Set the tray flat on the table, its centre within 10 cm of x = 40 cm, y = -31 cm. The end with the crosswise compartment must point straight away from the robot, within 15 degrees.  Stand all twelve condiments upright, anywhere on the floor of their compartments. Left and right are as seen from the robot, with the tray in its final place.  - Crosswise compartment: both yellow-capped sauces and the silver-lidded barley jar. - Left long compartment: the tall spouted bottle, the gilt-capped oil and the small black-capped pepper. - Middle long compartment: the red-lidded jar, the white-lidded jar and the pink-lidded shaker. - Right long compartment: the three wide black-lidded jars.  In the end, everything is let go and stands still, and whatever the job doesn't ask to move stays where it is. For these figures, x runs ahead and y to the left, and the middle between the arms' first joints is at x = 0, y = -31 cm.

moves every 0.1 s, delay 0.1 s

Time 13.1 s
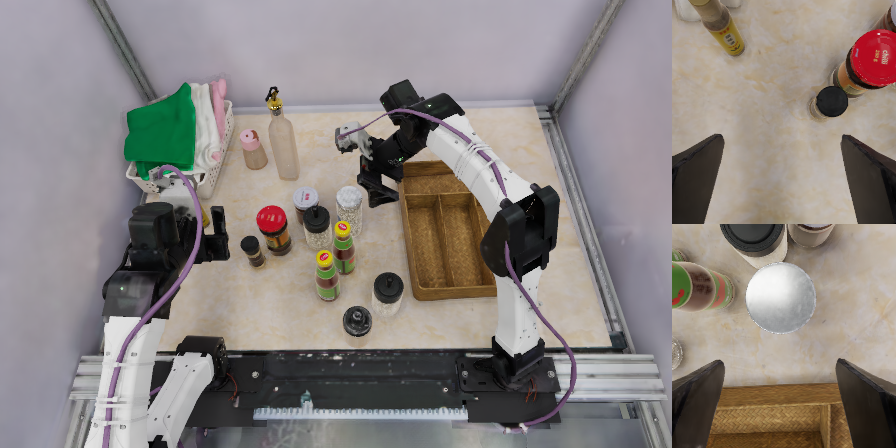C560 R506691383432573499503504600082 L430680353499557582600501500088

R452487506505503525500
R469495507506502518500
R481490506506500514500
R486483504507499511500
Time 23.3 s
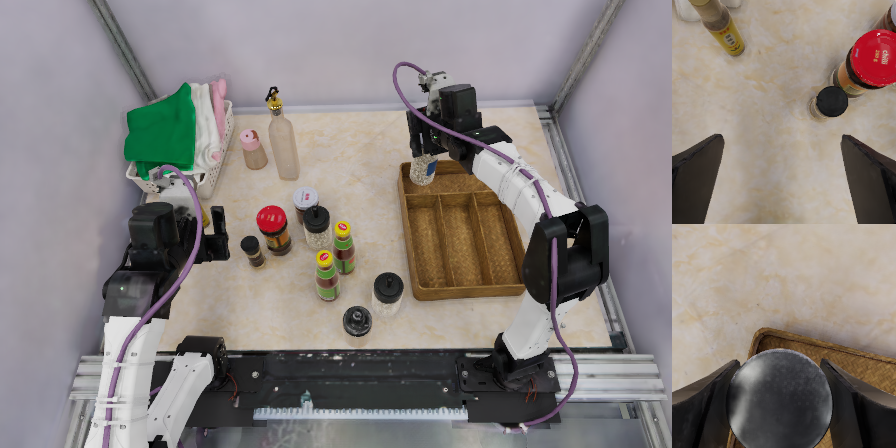C560 R544692416478560577596499528058 L430680353499557582600501500088

R499538505503500501490
R498528508505500501490
R498521509505500501490
R499515507503500501490
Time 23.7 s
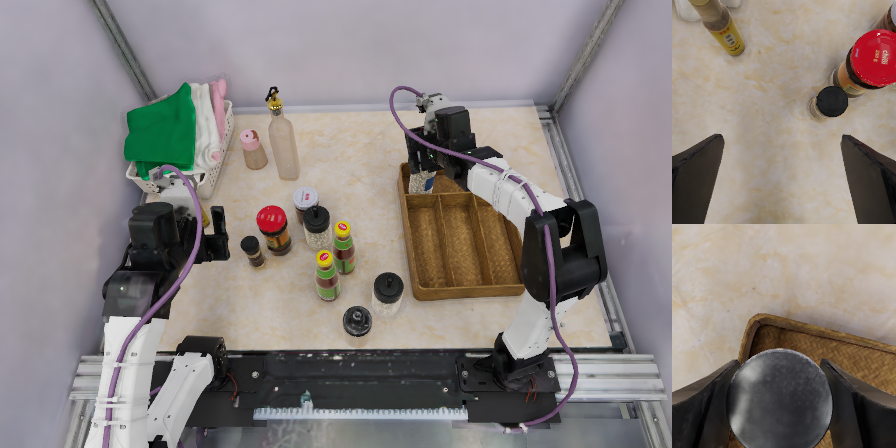C560 R544703415478560577596499528058 L430680353499557582600501500088

R499512505502499501490
R500509504
R501508502
R501507502
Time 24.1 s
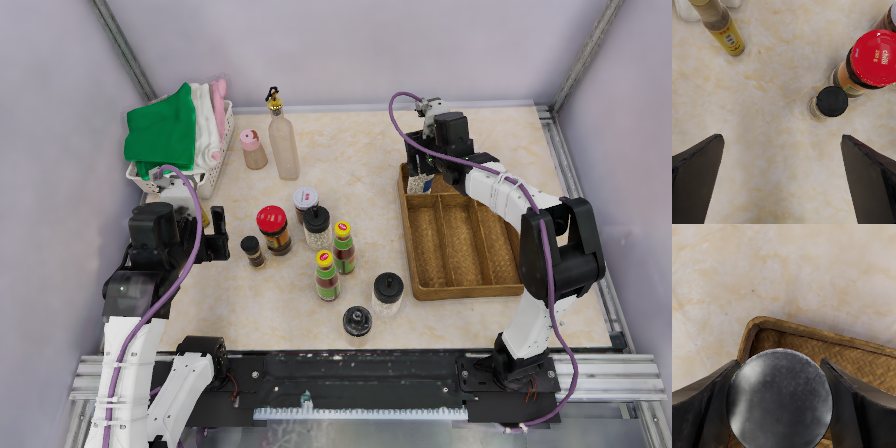C560 R544705416478558578596499528058 L430680353499557582600501500088

R501506502
R501506502
R501506502
R501506502
